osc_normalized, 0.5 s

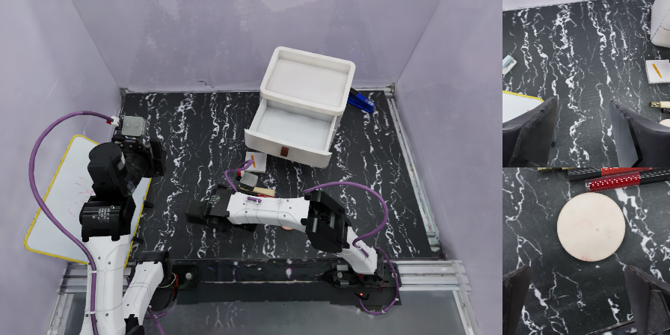R 176 76 82, 60 -23 -77, -38 -92 -2, 91. L 251 286 322, 94 -14 -31, -14 -99 0, 54. Camera -178 32 975, 50 0 -87, -1 -100 -1

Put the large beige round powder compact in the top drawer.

[0.000, -0.003, -0.004, 0.001, -0.004, 0.000, -0.99, 0.000, 0.000, 0.000, 0.000, 0.000, 0.000, -0.19]
